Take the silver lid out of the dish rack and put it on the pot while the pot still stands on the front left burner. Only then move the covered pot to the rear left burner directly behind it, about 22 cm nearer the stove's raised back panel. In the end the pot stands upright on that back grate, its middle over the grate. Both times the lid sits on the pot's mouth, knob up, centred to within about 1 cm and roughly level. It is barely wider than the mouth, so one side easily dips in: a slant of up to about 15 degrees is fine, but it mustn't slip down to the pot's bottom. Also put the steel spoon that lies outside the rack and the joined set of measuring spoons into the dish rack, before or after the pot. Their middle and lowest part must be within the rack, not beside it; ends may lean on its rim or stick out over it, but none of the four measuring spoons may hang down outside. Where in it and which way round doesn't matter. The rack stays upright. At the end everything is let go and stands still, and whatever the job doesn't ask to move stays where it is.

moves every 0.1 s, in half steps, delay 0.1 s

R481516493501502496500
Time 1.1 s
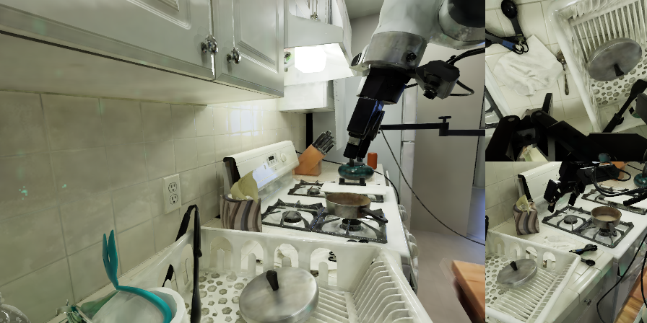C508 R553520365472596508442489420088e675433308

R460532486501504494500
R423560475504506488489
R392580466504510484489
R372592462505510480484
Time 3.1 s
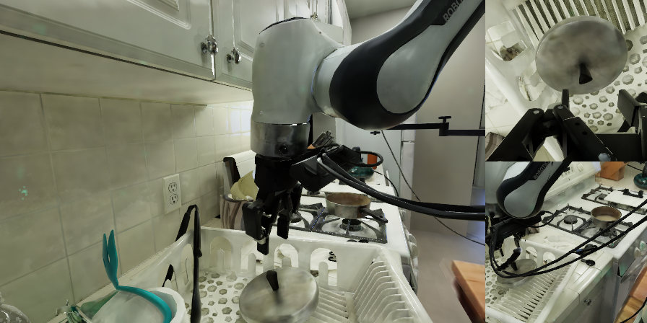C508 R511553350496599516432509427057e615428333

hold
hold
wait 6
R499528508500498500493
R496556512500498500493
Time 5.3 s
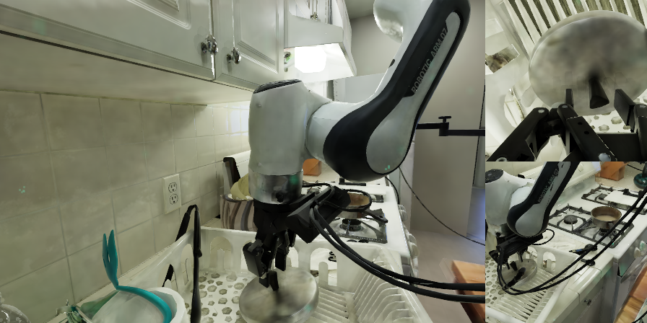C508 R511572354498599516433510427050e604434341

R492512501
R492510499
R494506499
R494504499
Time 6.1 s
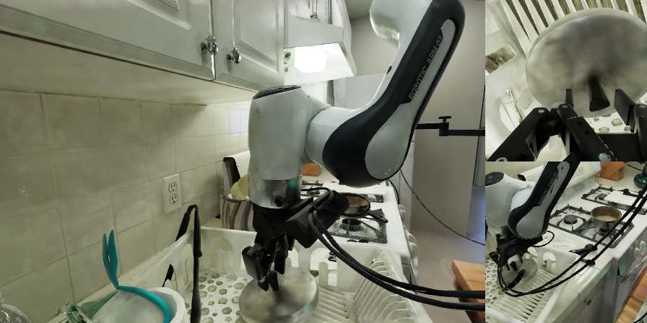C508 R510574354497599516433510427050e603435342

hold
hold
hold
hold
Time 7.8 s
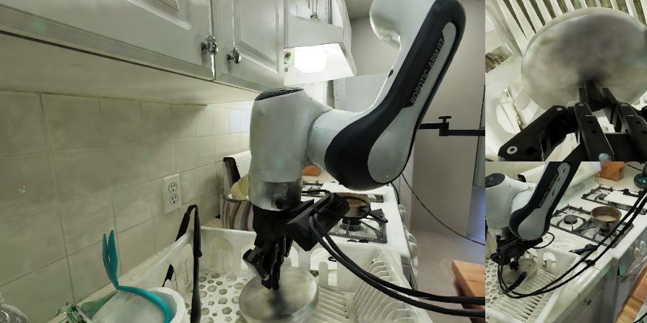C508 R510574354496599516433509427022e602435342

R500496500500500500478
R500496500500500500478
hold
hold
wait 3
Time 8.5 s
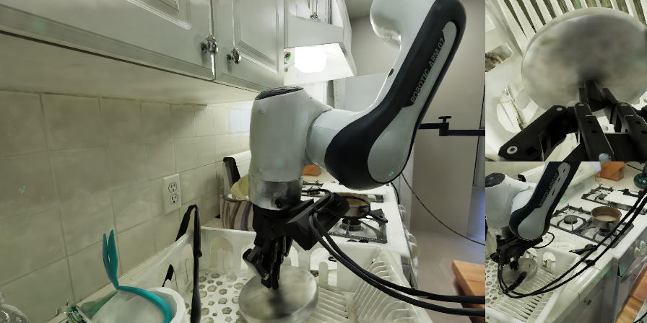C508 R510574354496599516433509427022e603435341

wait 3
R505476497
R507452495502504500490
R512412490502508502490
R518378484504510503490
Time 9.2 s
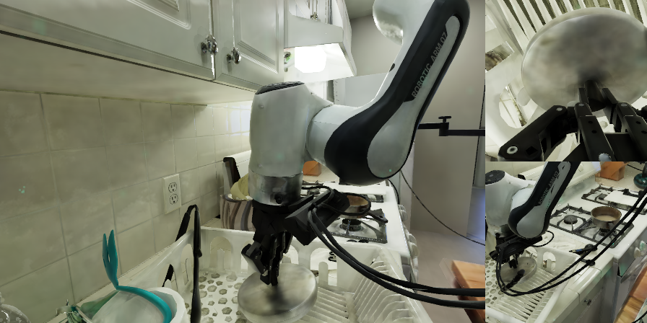C508 R510571354495599516431508428022e605434340

R525356483506512501490
R530346486506512501490
R548362521506516503490
R563382555507518505490
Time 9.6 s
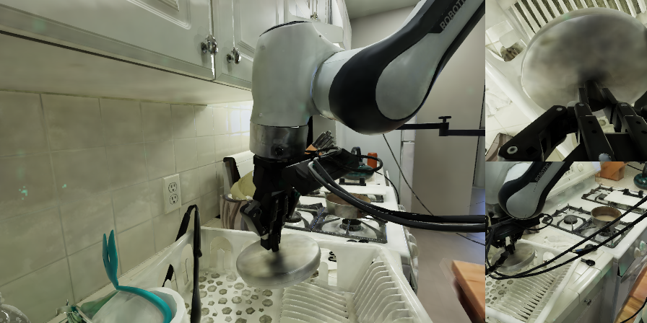C508 R511548352494598519424508435022e618427331

R580428602507520505490
R590466636507522505490
R595494653505524505490
R589508656505522507490
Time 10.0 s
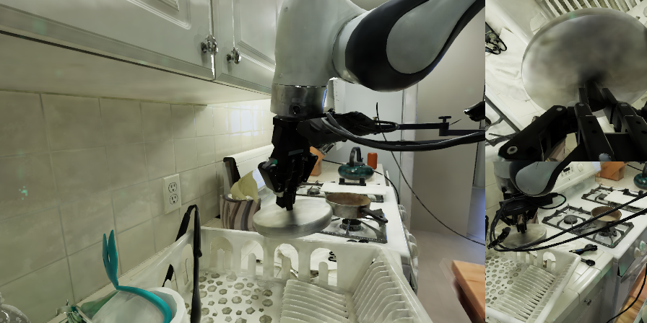C508 R521538366493597523417508445022e630424326

R583510655505520507490
R579508655507520507490
R579506657509520507490
R576504658509518507490
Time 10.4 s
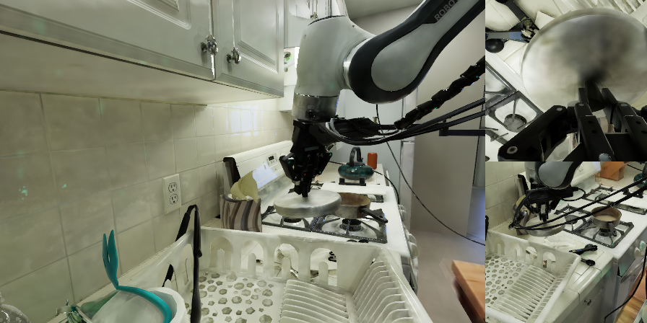C508 R535540389494596525410505458022e634424327

R576504658509518507490
R576504660509518507490
R576508660511518508490
R574512662509518505490
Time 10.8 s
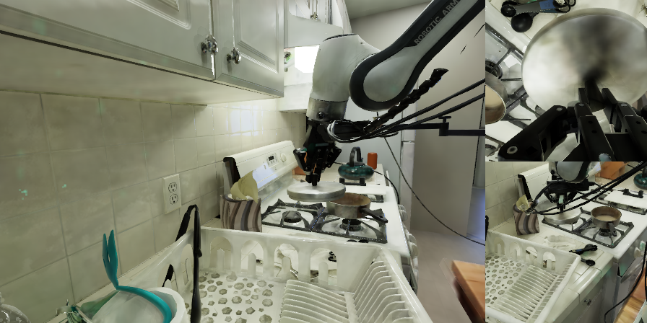C508 R549539415492595531404501472022e635424330

R563516650507516505490
R553518641508514503490
R534516616506510501490
R521514594506506499490
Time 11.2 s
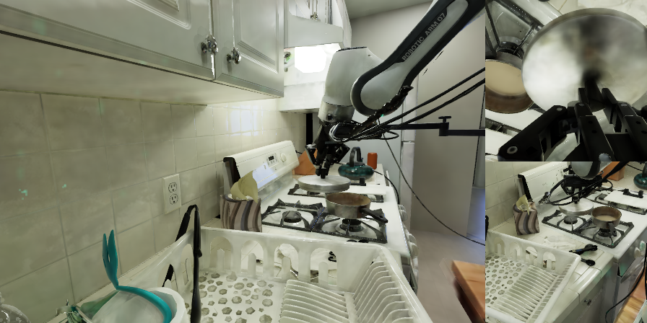C508 R561539433492594534401498483022e635424334

R505512565
R495510546
R491510533
R492510529503496496490
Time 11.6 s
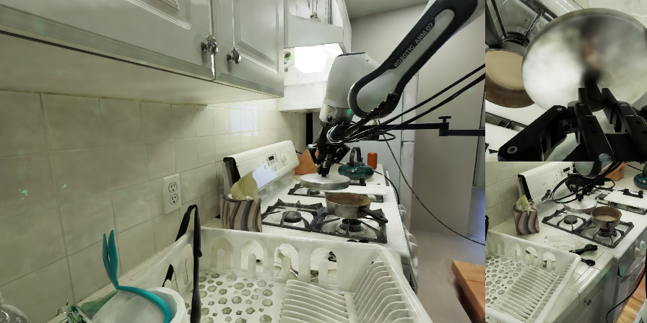C508 R562540438492593535401498485022e633425337

R492510527503496496490
R493510523
R495508518
R497504510
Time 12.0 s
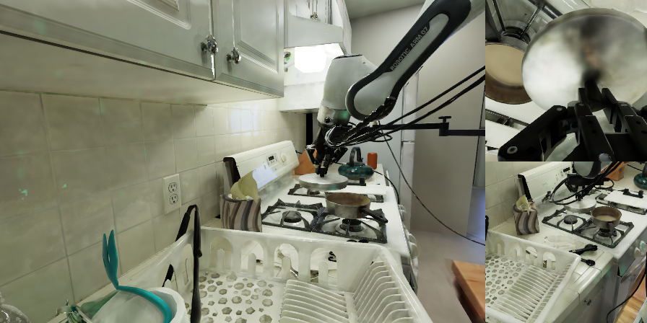C508 R561541441493593536401499484022e632425339

hold
hold
R501496496
R501496494
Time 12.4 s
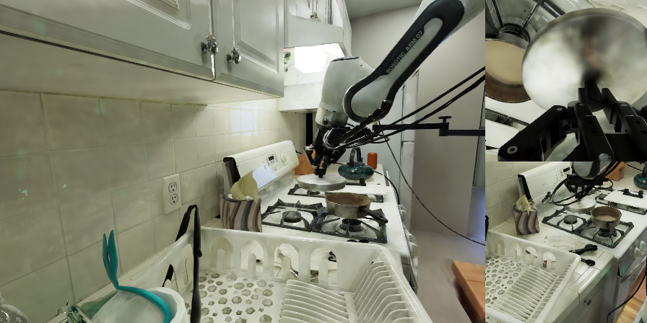C508 R561541442493593536401499484022e631426341

R503498494
R503498494
R505498497
R505498497
R505498497
R503498494
R503498494
R527504512500492500490
R548512531500486500490
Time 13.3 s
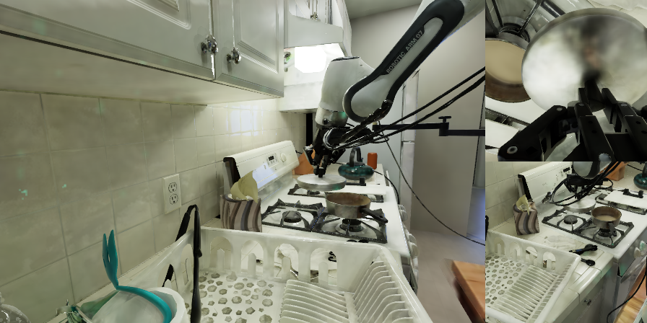C508 R561541442493593536401500483022e631426341

R561516541500484502490
R570520548497482504490
R570524550497480504490
R560524549497482504490
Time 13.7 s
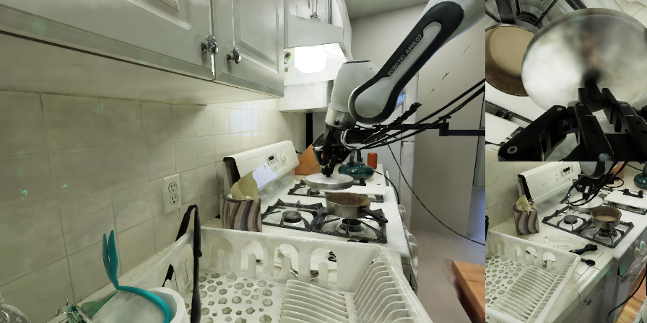C508 R572543449490593535404500473022e632426342

R559528553500482502490
R561532557500480502490
R555532554500482502490
R558536559500480502490
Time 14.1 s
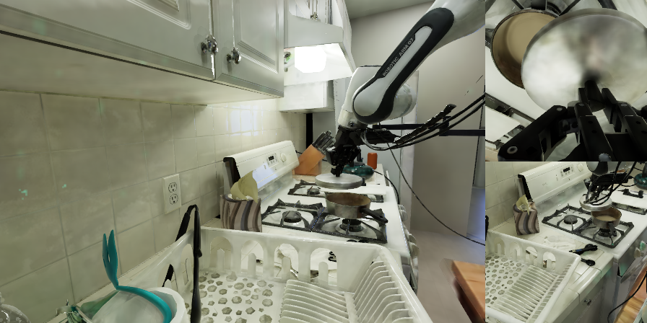C508 R582545455486593533407499463022e633426345

R560536563500480502490
R554534562500480500490
R540546556502486500490
R524556546502492500490
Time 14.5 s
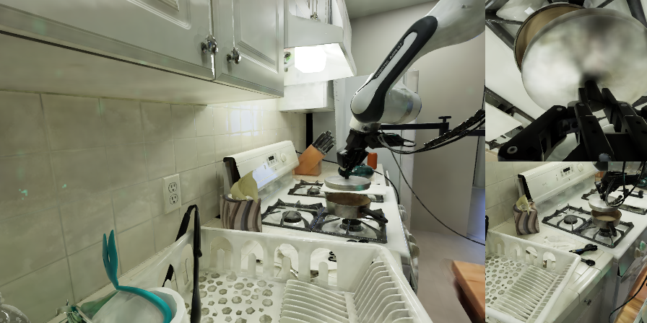C508 R592549461482593531411499454022e632428349

R511560536500494500490
R504558531
R500550528
R498538526
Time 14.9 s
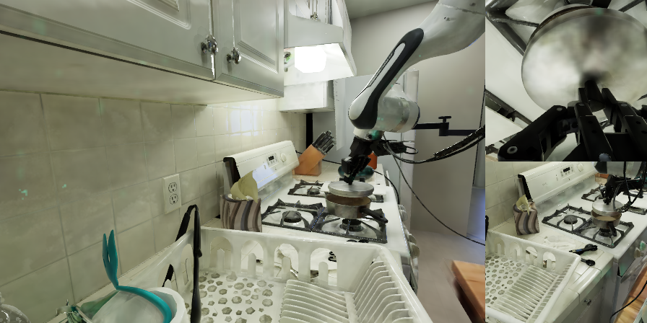C508 R595555463482593531413499451022e631429354

R495532523
R493530521
R493530519
R493524517
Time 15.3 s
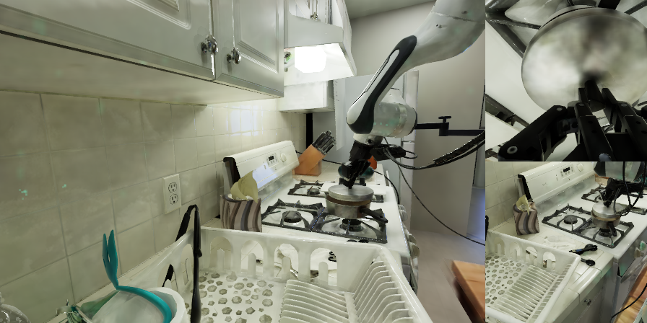C508 R595559464482593530413499450022e629431357

R493524517
R493522517
R493522517
R493520517
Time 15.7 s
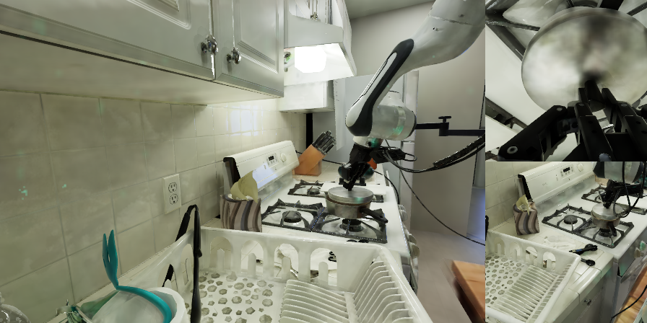C508 R595560464482594530413499450022e629431358

R493518517
R493516517
R493514517
R496512514
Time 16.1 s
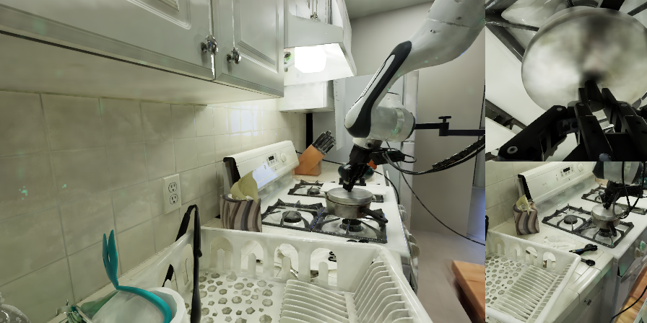C508 R595562465481593531413499451022e628432359

R497508510
R499506504
R500504500
R502504498
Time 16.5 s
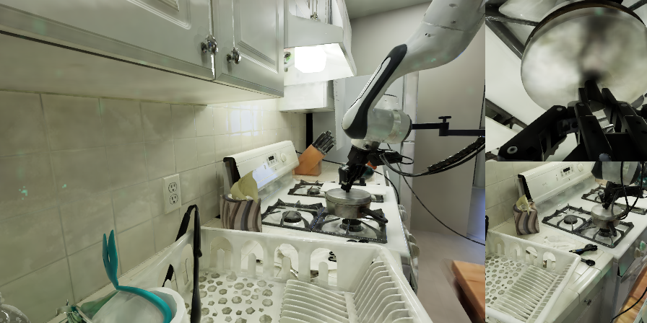C508 R594562467481593531413499451022e628433361

R503504496
R503504496
R503504496
R503504496
R503504496
R503504496
R503504496
R503504496500500500530
R503504496500500500530
R503504496500500500530
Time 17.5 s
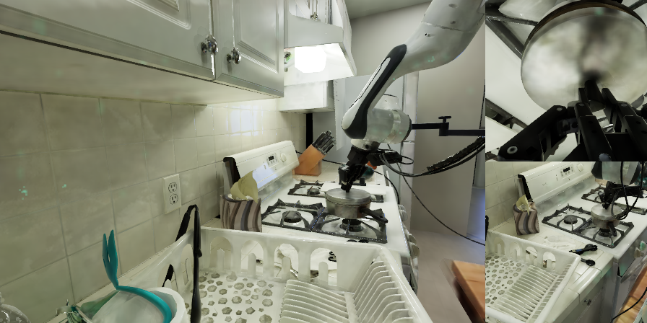C508 R594563467481593531413499451026e627433361

R500498500500500500522
R496488501502500502513
R494484501
R496486501
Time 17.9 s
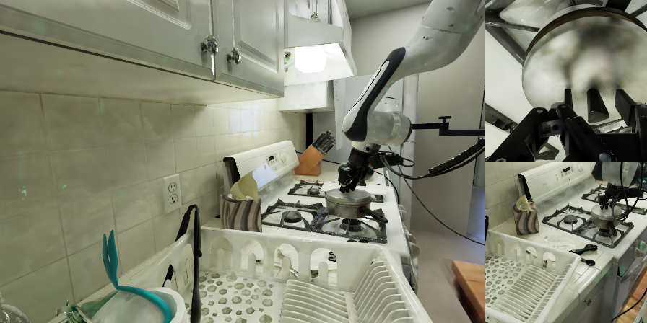C508 R595565466482593531413499451052e627433362

R496486501
R498488500
R498490500
R500494498
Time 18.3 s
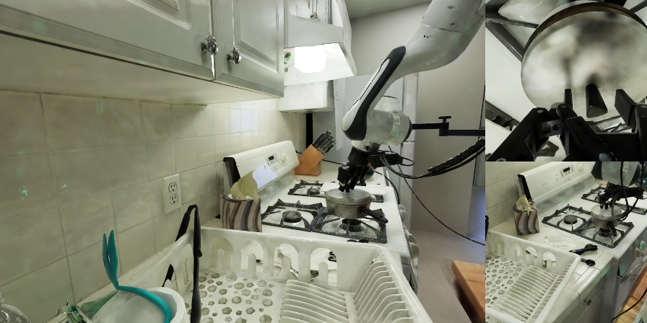C508 R594563467481593532413499451052e627433361

hold
R501502496
R501502494
R501502494
R501504494
R501502496
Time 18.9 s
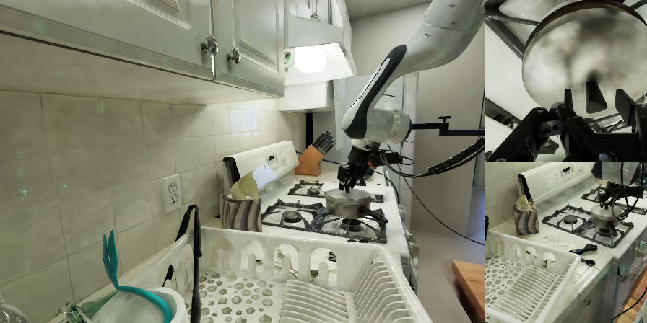C508 R594563467481593532413499451052e628433361

R501502496
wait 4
R504478488
R507458477
R517448440502508498500
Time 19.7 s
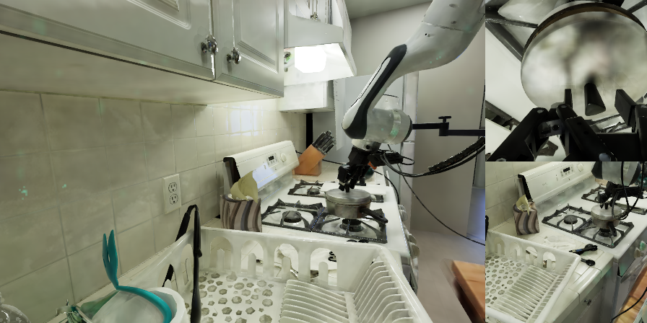C508 R594562466480593531413498451052e629432358

R529446407504516499500
R538468376506526499500
R540486358508534501500
R538500364510534503500
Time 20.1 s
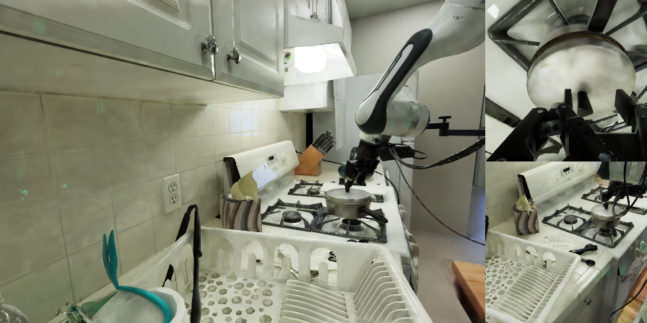C508 R599557453485593533409500459052e633427348

R534504376511534506500
R525500407509528505500
R518496432509522505500
R505492464507514505500
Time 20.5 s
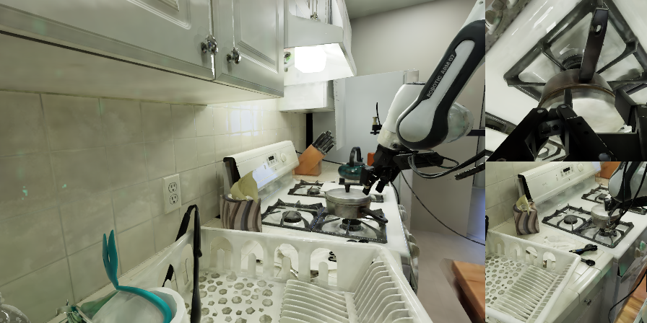C508 R604559436490592537404501471052e637424337

R498490486507510505500
R492490499505506505500
R489492505505504505500
R487492506505502505500
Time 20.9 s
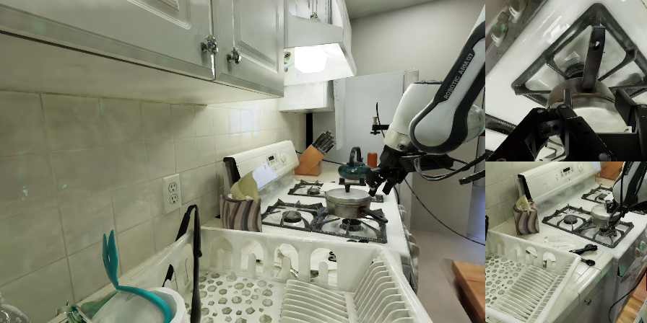C508 R606558433491592539403501474052e637424333

R487492506505502505500
R490494503
R494498501
hold
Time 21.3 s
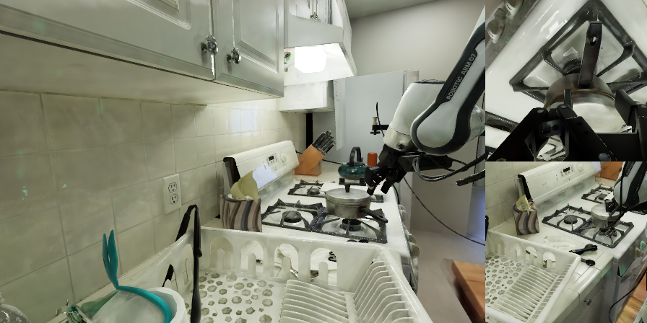C508 R604558434490591541403500475052e637424333

hold
hold
hold
R496528512500502500492
R495544520496502499492
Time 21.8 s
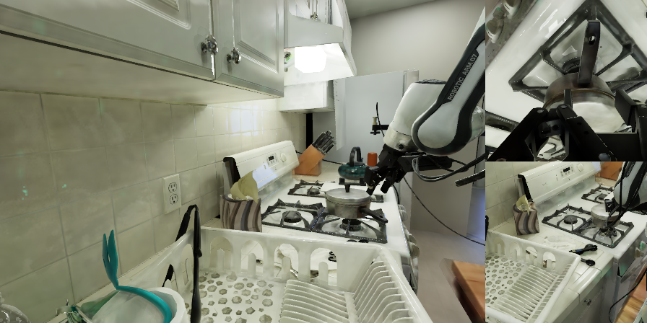C508 R604557434490591541403500475050e636424334

R493556523498504500493e490514587
R488554529
R482564542499504506494
R479570551501506506494
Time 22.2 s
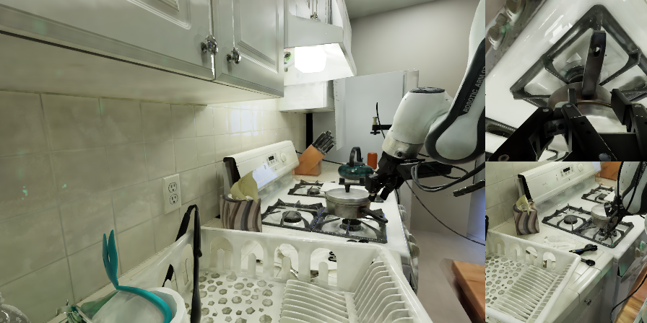C508 R605563434492591540403502475043e635425340

R480570556503506507495e582548649
R487578563502506502500e579554651
R498580570502508502500e576558644
R493574576503506505500e568558631
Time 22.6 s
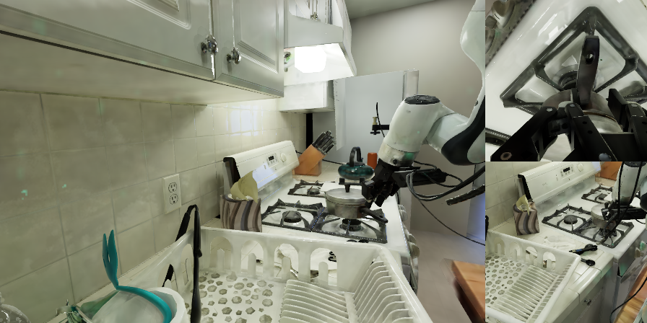C508 R602569435491591540403502475038e640428351

R484562570501506506500
R480548556501504504500
R482536544
R485524534
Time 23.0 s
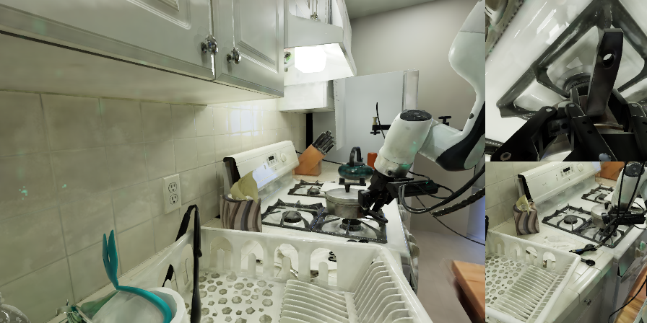C508 R602578441490591540403500477038e648434365

R487520533
R488520531
R490518529
R490518527
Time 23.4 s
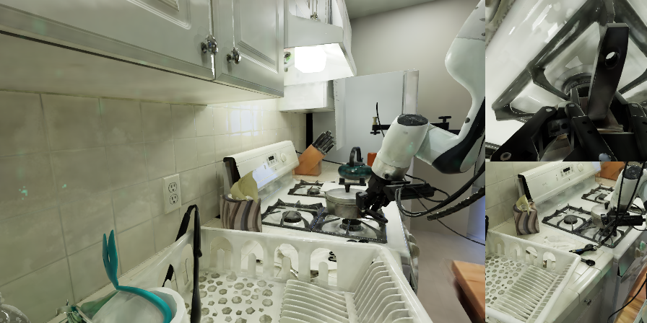C508 R602580443490591540403499478038e649436368

R490516527
R490514525
R491512523
R491510521
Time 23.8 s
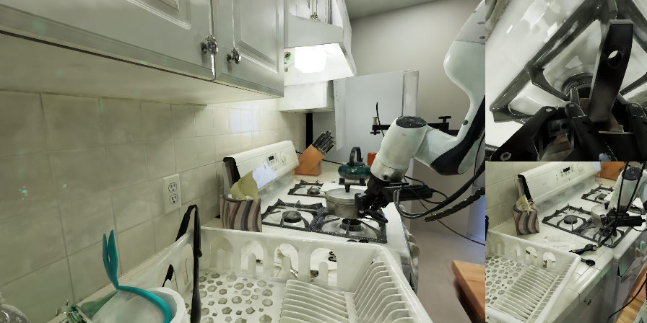C508 R602581444490591540403499478038e650437369

R491508519
R491508519
R492506515
R495506509
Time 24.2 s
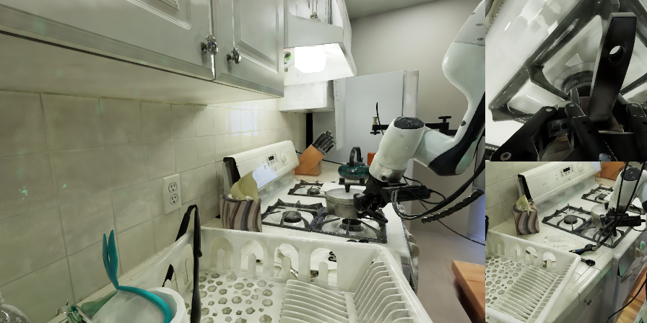C508 R601581445491591541402500478038e650438371

R499504506
hold
hold
R504498499
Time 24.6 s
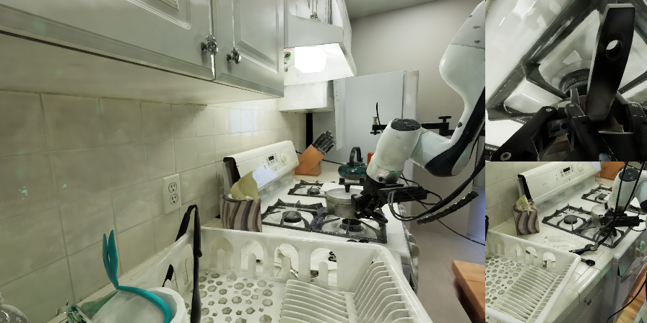C508 R600582446491591541402500478038e650439372

R504498499
R504498499
R504498499
hold
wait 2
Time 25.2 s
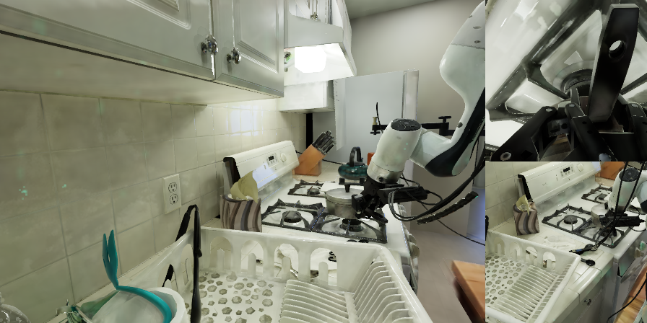C508 R601582446491591541402500478038e650439372

hold
R500496498500500500462
R500496498500500500462
R500496498500500500465
R498496498500500500474
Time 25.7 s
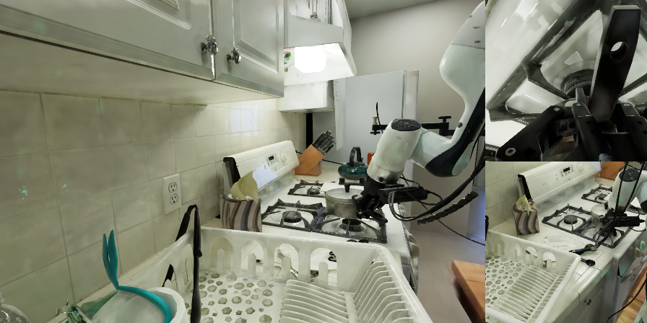C508 R601582446491591541402500478021e650439372

R500496498500500500480
R500496498500500500480
R500496498500500500480
R500496498
R500496498
R500496498
R500496498
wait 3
